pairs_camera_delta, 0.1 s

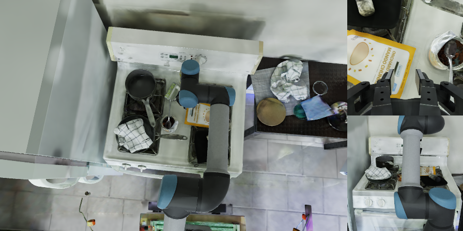R 80 -49 1311, 4 52 85, -99 13 -4, 32. Camera 1597, 0 -21 -98

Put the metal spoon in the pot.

position x=-78 y=-45 z=+9 rotation rx=+1.1 ry=+2.3 rz=+8.5
